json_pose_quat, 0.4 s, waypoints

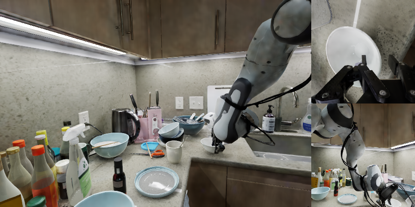R 612 -251 200, 35 -29 -89, -68 58 -45, 47. Camera 172 470 585, 79 -59 -16, -60 -80 -4
{"arm": {"position": [0.612, -0.251, 0.200], "rotation": [0.098, -0.409, 0.882, -0.212], "gripper": 0.047}}

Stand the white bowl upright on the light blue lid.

{"arm": {"rotation": [0.099, -0.413, 0.880, -0.212], "gripper": 0.002}}
